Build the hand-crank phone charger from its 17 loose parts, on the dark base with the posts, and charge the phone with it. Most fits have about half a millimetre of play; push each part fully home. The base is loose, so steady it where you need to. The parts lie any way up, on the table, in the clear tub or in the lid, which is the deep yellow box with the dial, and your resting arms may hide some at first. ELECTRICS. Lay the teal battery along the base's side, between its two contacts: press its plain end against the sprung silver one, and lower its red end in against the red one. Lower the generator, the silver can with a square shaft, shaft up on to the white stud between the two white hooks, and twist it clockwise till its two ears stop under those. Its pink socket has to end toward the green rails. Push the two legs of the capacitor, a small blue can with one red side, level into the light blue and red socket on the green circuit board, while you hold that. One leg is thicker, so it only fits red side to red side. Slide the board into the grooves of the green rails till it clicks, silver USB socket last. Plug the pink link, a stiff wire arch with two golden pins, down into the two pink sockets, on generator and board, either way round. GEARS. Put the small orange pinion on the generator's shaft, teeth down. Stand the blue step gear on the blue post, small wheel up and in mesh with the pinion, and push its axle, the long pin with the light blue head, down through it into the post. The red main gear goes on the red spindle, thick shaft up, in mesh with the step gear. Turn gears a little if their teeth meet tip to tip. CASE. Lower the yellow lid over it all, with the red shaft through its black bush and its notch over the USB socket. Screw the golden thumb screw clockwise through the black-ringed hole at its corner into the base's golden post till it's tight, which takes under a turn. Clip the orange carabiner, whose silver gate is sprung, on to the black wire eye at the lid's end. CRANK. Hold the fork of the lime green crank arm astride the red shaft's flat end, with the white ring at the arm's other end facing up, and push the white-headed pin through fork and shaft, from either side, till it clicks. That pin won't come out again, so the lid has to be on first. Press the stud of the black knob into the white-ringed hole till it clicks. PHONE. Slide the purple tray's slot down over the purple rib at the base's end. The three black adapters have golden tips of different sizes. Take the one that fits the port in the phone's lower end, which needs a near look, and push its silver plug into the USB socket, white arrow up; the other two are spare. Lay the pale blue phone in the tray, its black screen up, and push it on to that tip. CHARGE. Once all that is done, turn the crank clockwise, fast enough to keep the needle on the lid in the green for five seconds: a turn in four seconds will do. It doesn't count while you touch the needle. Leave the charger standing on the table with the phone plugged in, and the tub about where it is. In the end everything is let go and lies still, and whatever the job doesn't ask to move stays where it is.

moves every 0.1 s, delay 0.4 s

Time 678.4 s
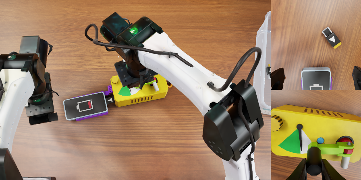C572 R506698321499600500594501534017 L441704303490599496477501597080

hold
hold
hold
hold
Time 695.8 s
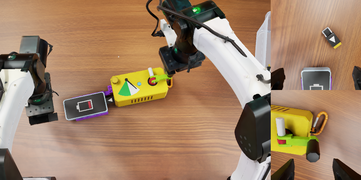C572 R531694328491600497594510534045 L441704303490599496477501597080

R535486492503498495500
R535487492503498494500
R526488495503498495500
R522489495503498496500
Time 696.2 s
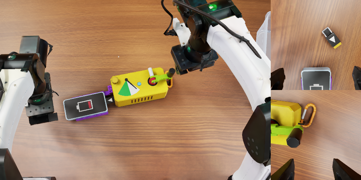C572 R540691327492600497594509532045 L441704303490599496477501597080

R521490495503498496500
R521490495503499496500
R519489496503499496500
R517489496503499497500
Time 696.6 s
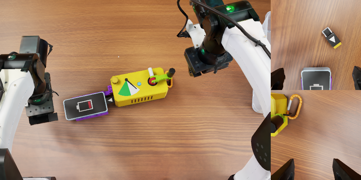C572 R548690325494600497594506533045 L441704303490599496477501597080

R516490496502499497500
R516490496502499497500
R516491496502499496500
R514491496502499497500
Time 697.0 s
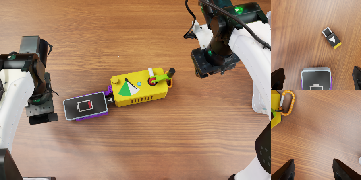C572 R552689324496600498594505533045 L441704303490599496477501597080

R511491496502499497500
R509491496502499497500
R508492496502499497500
R507492496502499497500
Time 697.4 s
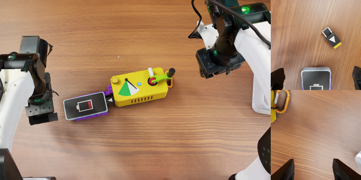C572 R555688324497600498594504533045 L441704303490599496477501597080

R507492497502500498500
R506493498
R504496499
R502499499
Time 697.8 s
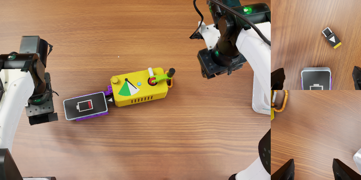C572 R556688324497600498594503534045 L441704303490599496477501597080

hold
hold
hold
hold
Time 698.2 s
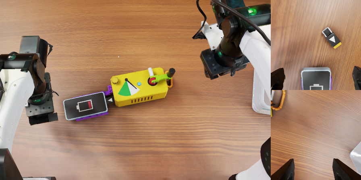C572 R557686323499600500594501534045 L441704303490599496477501597080

hold
hold
hold
hold
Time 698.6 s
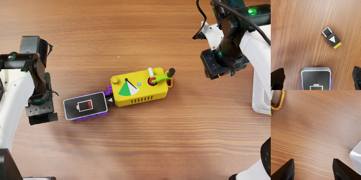C572 R557686323499600500594501534045 L441704303490599496477501597080

hold
hold
hold
hold
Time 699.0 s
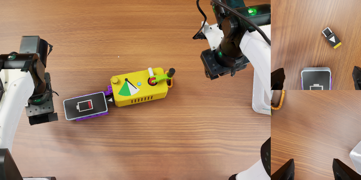C572 R557686323499600500594501534045 L441704303490599496477501597080

hold
hold
hold
hold
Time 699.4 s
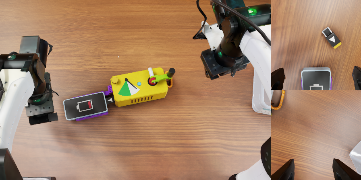C572 R557686323499600500594501534045 L441704303490599496477501597080

done
